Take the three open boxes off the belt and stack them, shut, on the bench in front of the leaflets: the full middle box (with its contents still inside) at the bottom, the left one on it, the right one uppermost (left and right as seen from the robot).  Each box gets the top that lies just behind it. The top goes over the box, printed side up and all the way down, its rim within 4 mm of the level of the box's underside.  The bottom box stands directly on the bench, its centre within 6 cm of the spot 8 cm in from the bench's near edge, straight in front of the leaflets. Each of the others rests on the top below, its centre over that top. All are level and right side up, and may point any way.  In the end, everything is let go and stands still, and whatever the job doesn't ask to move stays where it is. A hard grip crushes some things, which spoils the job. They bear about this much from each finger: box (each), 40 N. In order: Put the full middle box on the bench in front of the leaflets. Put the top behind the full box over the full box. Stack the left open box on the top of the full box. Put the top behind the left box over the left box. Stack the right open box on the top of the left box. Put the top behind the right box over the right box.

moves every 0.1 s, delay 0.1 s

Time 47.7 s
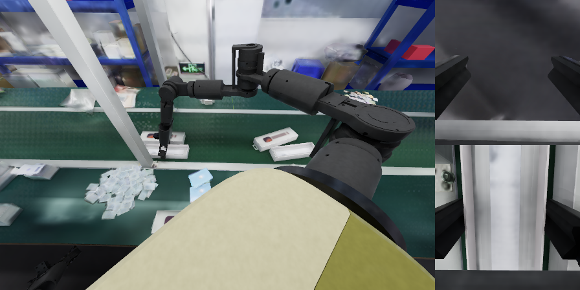C548 R432650372472596502503499600067e525557367 L335697267451569554572497569079e422638165 E458549

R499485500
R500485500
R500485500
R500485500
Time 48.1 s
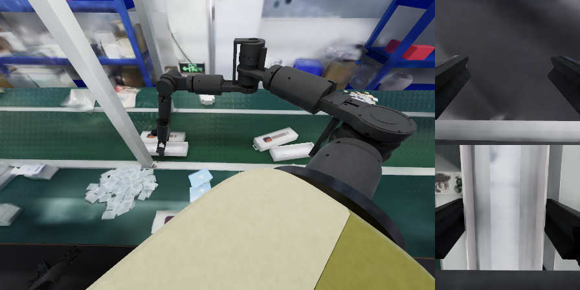C548 R431644371472596501503499600067e525554367 L335697267451569554572497569079e422638165 E458549

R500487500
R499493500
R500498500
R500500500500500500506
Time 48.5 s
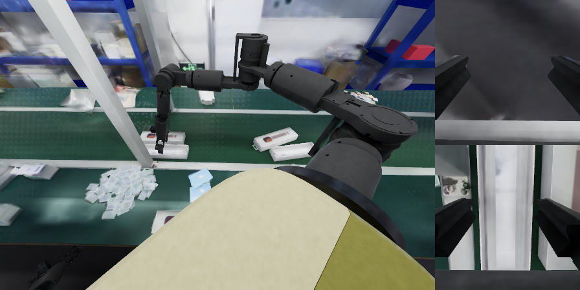C548 R431640371472596501503499600062e525552367 L335697267451569554572497569079e422638165 E458549

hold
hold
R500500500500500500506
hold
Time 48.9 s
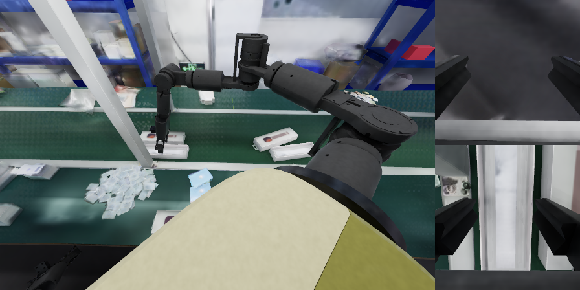C548 R431640371472596501503499600059e525552367 L335697267451569554572497569079e422638165 E458549

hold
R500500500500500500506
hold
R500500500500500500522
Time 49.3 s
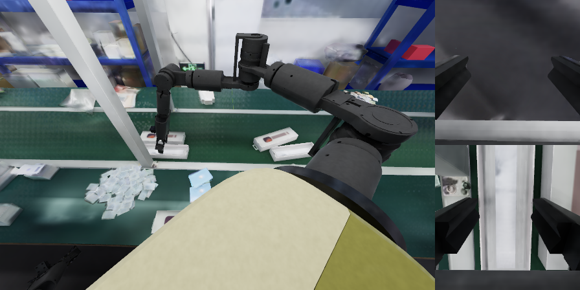C548 R431640371472596501503499600054e525552367 L335697267451569554572497569079e422638165 E458549

R500500500500500500524
R500500500500500500519
R500500500500500500506
hold
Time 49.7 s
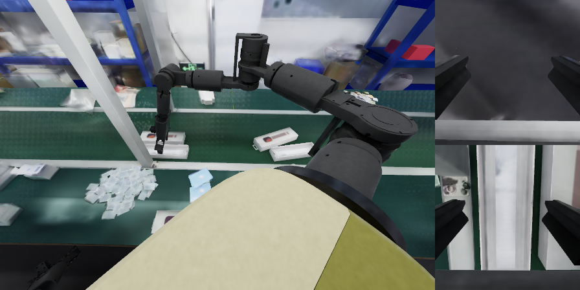C548 R431640371472596501503499600076e525552367 L335697267451569554572497569079e422638165 E458549

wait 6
R500505499494500500500
R500511498488500500500
R500512499492501500500
R500512499
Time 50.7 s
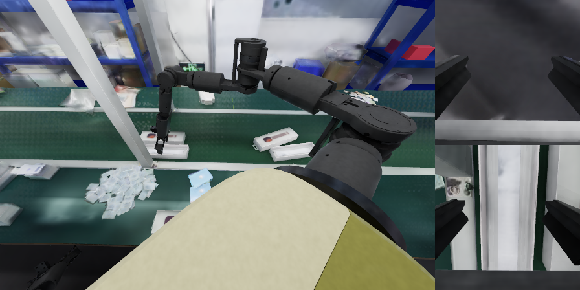C548 R432643372472596492504509599076e524555367 L336697267452569554572497569079e422638165 E458549

R500506500
hold
R500500501
R499501501
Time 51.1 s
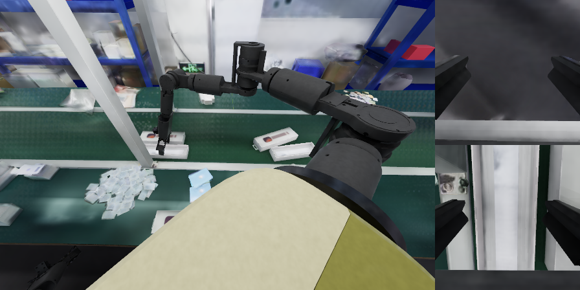C548 R432645371472596492504510599076e524556367 L335697267451569554572497569079e422638165 E458549

R499505500503500500500
R500508499505500500500
R501509499505499500500
R500510500505500500500
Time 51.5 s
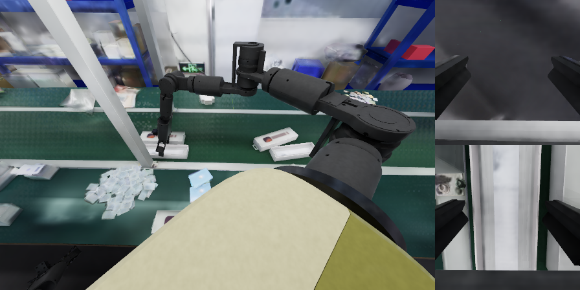C548 R431647371472596496503505600076e524557366 L335697267451569554572497569079e422638165 E458549

R500510500504500499500
R500508500504499499500
R500504500502500500495
R500501501500500500495
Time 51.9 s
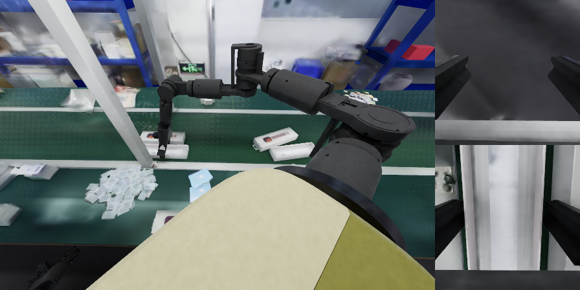C548 R431650371473596501504500600076e524557366 L335697267451569554572497569079e422638165 E458549

R500500500500500500495
R500500499500500500492
R500500500500500500492
R500499500500500500492
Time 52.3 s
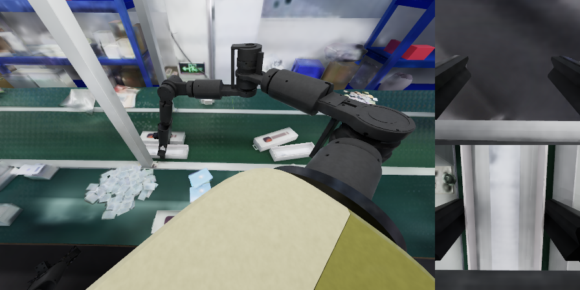C548 R431650371473596501504500600067e524557366 L335697267451569554572497569079e422638165 E458549

R500500500500500500492
R500500500500500500495
R500500500500500500495
R500494500500500500506
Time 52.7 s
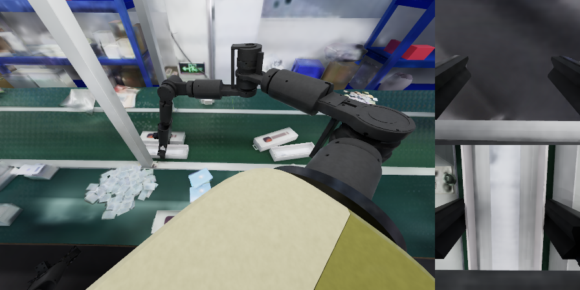C548 R431650371473596501504500600067e524557366 L335697267451569554572497569079e422638165 E458549

R500488500
R500486500
R499485500
R500485500
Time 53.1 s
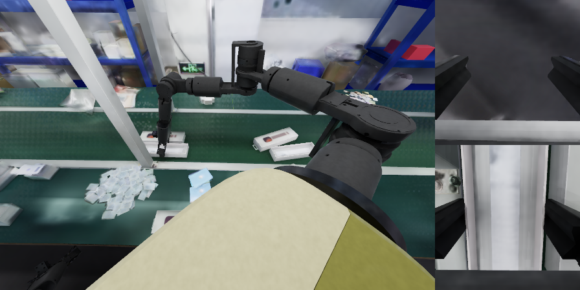C548 R431646371473596501503499600067e524555366 L335697267451569554572497569079e422638165 E458549

R500490500
R500496500
hold
hold
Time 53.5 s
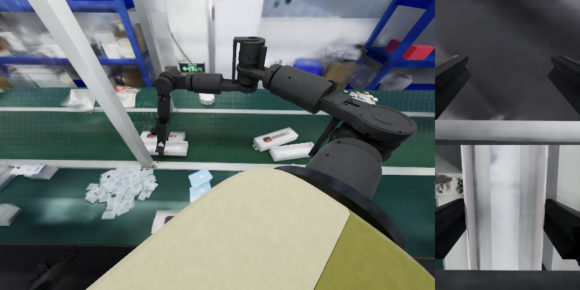C548 R431644371473596501503499600067e525553367 L335697267451569554572497569079e422638165 E458549

hold
R503498501e504499503
R511495504e513496509
R522491506501500501500e525491516
R533489507e536488520
R542488506e543487521
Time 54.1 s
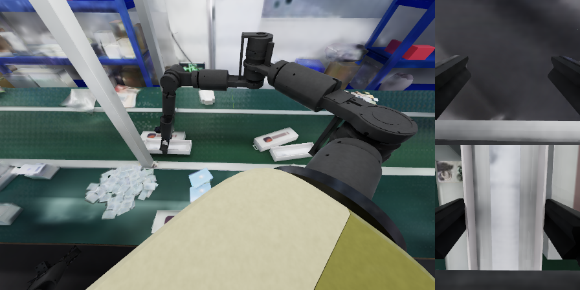C548 R440640372472596502503499600067e534550372 L335697266451569554572497569079e422638165 E458549

R547489502e546487519
R549491498e547488516
R546493495e543489512
R537495494e534492507
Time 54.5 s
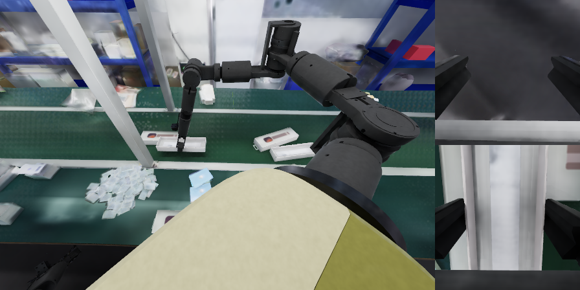C548 R460637371472596502503499600067e551546378 L335697267452569554572497569079e422638165 E458549

R523497496499500500500e520496504
R509499499e507498501
hold
hold
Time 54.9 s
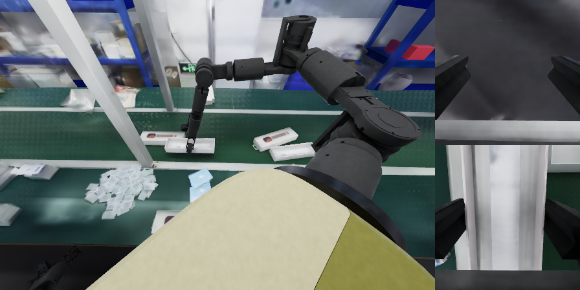C548 R466637370473596501503500600067e558544380 L335697267451569554572497569079e422638165 E458549

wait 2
R499500496e496499499
R497501486500500499500e491500498
R495502473500500497500e483501497
R495504459499499497500e477501495
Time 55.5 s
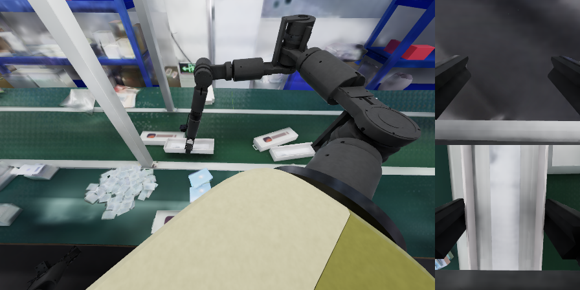C548 R464636365474596501505500600067e554544379 L335697267451569554572497569079e422638165 E458549

R495504450500498497500e474501493
R496504443500498497500e468502490
R498504437500499497500e465503488
R502504435501499498500e463504485
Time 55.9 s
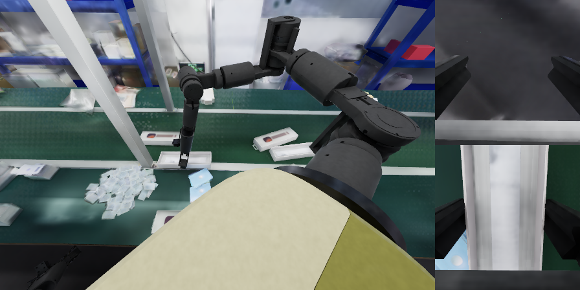C548 R463638342478598500505501600067e542544375 L335697267451569554572497569079e422638165 E458549

R504502434e462504482
R507501436502498500500e462504480
R509500438e462505477
R510499442501499501500e465505476
